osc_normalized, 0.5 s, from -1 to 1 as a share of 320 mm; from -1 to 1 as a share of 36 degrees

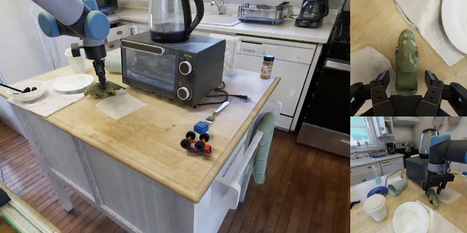R 533 122 53, 0 0 -100, 59 81 0, 60. Camera 2 -557 419, 70 45 -55, 53 -85 -2

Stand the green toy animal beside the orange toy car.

[0.002, -0.003, -0.031, 0.000, 0.000, 0.000, -0.41]
